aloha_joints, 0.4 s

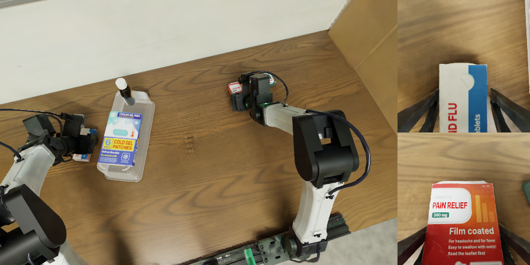R joints -5 127 74 7 -3 -4, 539 -286 13, 68 0 -74, 0 -100 0, 74. L joints 13 132 93 -27 17 31, 515 323 17, 44 -19 -88, -36 -93 2, 61. Camera 153 1 766, 35 -10 -93, -27 -96 0
[0.218, 2.298, 1.624, -0.471, 0.294, 0.537, 0.64, -0.080, 2.225, 1.285, 0.129, -0.054, -0.072, 0.77]

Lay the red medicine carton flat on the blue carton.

[0.283, 2.067, 1.547, -0.606, 0.365, 0.614, 0.78, -0.070, 2.217, 1.316, 0.108, -0.056, -0.075, 0.68]
